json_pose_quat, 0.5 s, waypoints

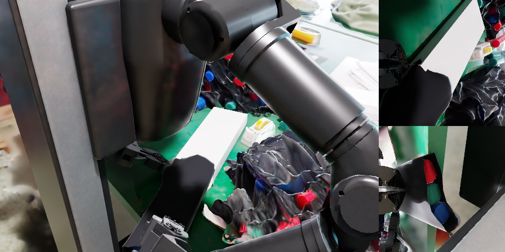R -48 -122 49, 51 56 -65, -42 82 38, 0. L 117 66 23, 73 -37 -58, -42 -90 4, 2. Camera -402 -561 716, 57 59 -57, 72 -70 0
{"right": {"position": [-0.048, -0.122, 0.049], "rotation": [0.326, -0.138, 0.897, 0.264], "gripper": 0.000}, "left": {"position": [0.117, 0.066, 0.023], "rotation": [0.118, 0.869, -0.184, 0.444], "gripper": 0.002}}

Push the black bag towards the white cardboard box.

{"right": {"position": [-0.050, -0.132, 0.039], "rotation": [0.316, -0.146, 0.905, 0.244]}, "left": {"position": [0.130, 0.070, 0.028], "rotation": [0.112, 0.863, -0.176, 0.459], "gripper": 0.000}}
